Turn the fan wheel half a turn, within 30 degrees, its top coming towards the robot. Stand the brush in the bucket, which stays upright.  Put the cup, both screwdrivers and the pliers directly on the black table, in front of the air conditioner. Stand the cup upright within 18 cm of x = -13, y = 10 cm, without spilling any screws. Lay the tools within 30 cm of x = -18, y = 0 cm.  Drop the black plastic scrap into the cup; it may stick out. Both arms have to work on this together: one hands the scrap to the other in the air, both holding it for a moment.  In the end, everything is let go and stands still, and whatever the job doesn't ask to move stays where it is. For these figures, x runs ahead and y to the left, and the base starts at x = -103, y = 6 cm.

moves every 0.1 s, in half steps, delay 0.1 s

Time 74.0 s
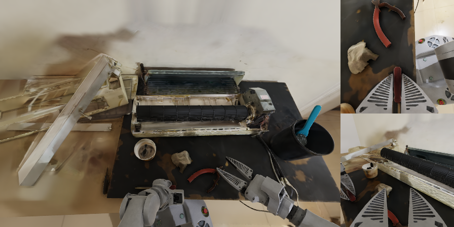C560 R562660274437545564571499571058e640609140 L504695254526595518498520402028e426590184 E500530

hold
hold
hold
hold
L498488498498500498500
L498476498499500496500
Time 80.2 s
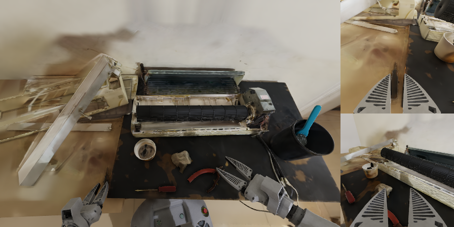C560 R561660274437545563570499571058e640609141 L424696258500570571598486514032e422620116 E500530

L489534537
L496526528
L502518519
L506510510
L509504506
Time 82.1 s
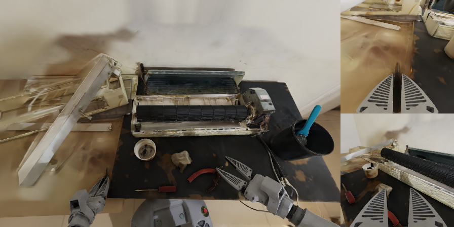C560 R561660274437545563570499571058e640609141 L422704264498570571598487515019e423622122 E500530

L501500502500500500482
L502500500500500500482
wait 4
L500470500504500501490
L502440500508500500490
L507422496512498501490
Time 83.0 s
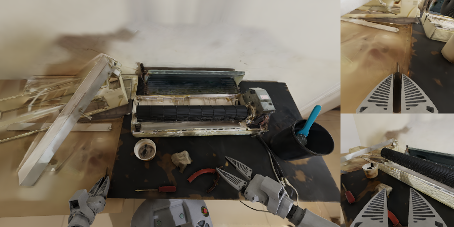C560 R561660274437545563570499571058e640609141 L423699265499568573598486515019e423621121 E500530

L513418487512496503490
L555442468506522501490
L590468451502548500490
L601490446500558502490
L606496453499558504490
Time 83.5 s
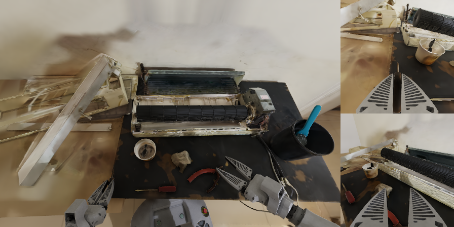C560 R561660274437545563570499571058e640609141 L438684259516563576599485493019e419616114 E500530

L609500491499560504490
L606496531501560502490
L582480579505554503490
L570472605507548504490
L554468611507542504490
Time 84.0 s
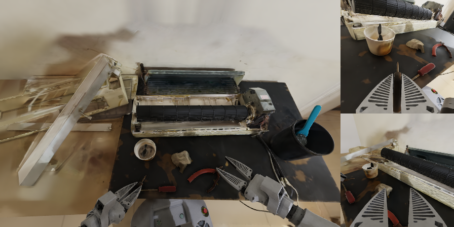C560 R561660274437545563570499571058e640609141 L470689257553566554580483443019e410606132 E500530

L550474604505536503490
L526496574500520508490
L506514546495506511490
L497526520496502507490
L497522512
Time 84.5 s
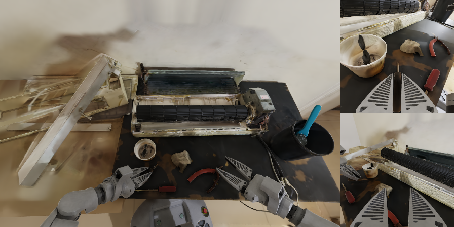C560 R561660274437545563570499571058e640609141 L479692272559570540567485427019e415603160 E500530

L496512507
L499502506
L497498503
L497498503
L495498503
L495498503
L495498503
L497498503
hold
L498498501500500500537
L500498502500500500537
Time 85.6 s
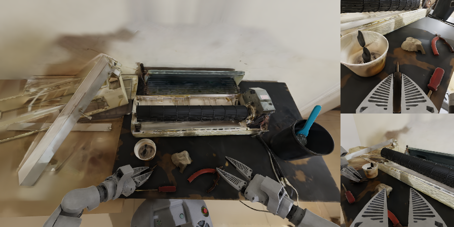C560 R561660274437545563570499571058e640609141 L479695273559570540567485427022e417603162 E500530

L500500502500500500530
L500500500500500500507
hold
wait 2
L500490498502500499500
L499480498503498497500
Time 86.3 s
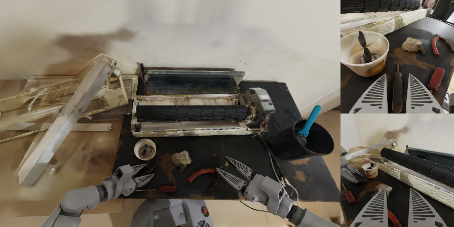C560 R561660274437545563570499571058e640609141 L478694273559570540567486427054e416603161 E500530

L493456494506498493500
L490438491508498492500
L482430481506498493500
L477428474
L475438476
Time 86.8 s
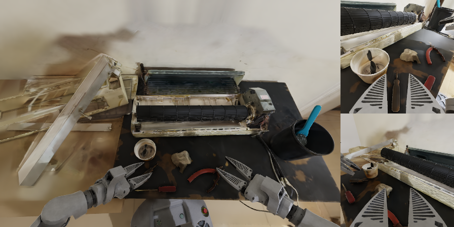C560 R561660274437545563570499571058e640609141 L476678272562564545567487427054e411601154 E500530

L476448478
L485476484
L496496491
L501504494
L501504494
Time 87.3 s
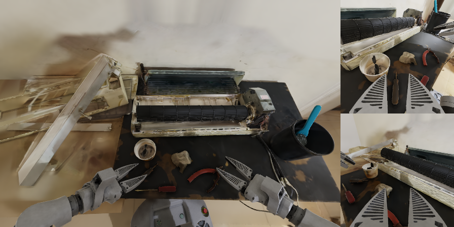C560 R561660274437545563570499571058e640609141 L472669270562564545567487427054e408596151 E500530

L501504496
L501504496
hold
hold
hold
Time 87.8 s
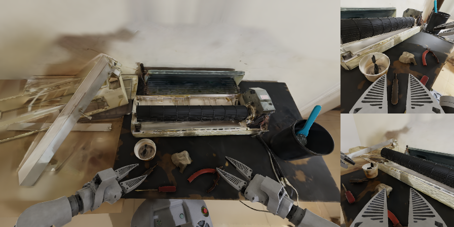C560 R561660274437545563570499571058e640609141 L472669269562564545567487427054e408596151 E500530

hold
hold
hold
hold
hold
